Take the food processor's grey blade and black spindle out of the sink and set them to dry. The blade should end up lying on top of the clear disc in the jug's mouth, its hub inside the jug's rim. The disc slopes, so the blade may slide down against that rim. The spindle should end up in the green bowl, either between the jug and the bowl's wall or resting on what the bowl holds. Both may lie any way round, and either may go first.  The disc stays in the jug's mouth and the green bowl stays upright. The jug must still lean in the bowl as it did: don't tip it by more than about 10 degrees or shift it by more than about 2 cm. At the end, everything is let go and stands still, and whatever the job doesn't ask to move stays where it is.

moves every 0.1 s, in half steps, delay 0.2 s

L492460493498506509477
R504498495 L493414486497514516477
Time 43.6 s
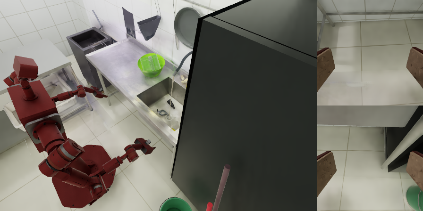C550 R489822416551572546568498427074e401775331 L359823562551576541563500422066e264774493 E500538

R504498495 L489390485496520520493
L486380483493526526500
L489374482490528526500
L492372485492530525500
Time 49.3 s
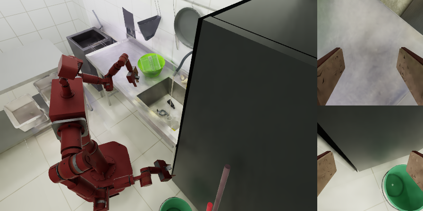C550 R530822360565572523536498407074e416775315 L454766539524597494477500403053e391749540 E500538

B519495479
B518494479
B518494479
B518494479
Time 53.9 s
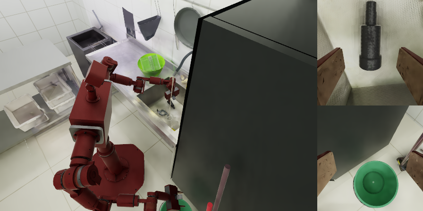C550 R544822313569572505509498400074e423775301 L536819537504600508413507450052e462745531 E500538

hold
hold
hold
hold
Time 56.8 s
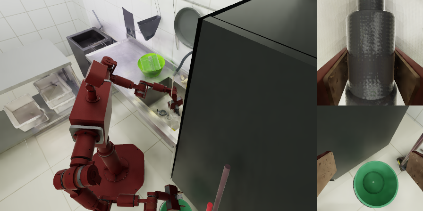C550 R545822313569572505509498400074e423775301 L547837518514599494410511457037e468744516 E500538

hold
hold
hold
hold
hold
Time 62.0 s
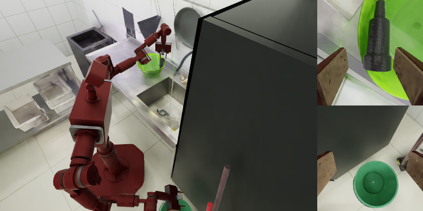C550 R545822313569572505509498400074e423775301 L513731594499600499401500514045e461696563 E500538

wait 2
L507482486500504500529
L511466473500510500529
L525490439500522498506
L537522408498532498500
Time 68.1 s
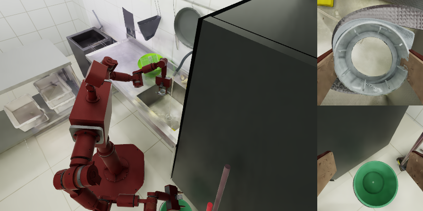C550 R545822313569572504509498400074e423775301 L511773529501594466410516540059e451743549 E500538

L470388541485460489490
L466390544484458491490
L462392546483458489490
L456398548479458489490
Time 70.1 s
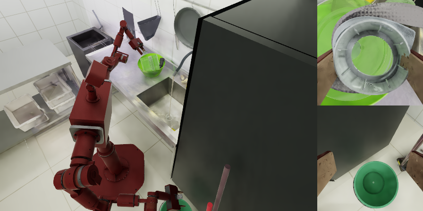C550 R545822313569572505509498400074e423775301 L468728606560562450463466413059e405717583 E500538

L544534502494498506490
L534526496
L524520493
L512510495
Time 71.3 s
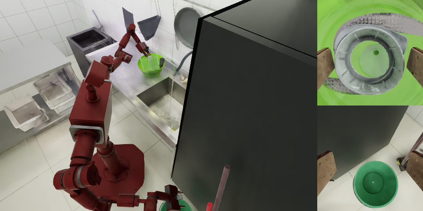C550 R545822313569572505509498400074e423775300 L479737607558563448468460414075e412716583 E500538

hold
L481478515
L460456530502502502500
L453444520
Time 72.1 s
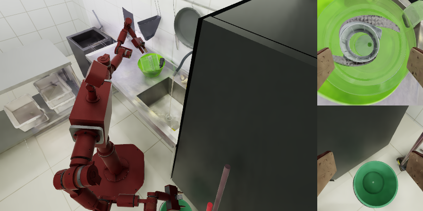C550 R545822313569572504509498400074e423775300 L468725610558563448467460414075e412708585 E500538

L494504496
hold
hold
hold
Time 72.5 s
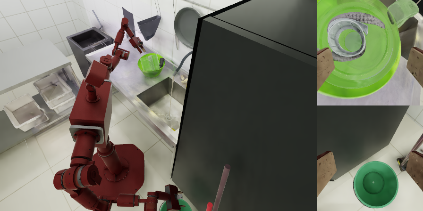C550 R545822313569572505509498400074e423775301 L465724607557564449468460414075e407711585 E500538

hold
hold
hold
hold
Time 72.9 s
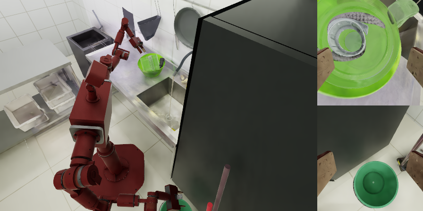C550 R545822313569572505509498400074e423775301 L465724607557564449468460414075e407711585 E500538

hold
hold
hold
hold
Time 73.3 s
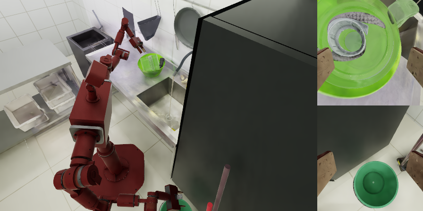C550 R545822313569572505509498400074e423775301 L465724607557564449468460414075e407711585 E500538

hold
hold
hold
hold
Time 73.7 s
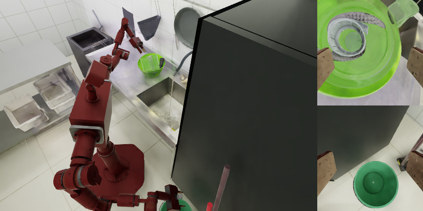C550 R545822313569572505509498400074e423775301 L465724607557564449468460414075e407711585 E500538

done
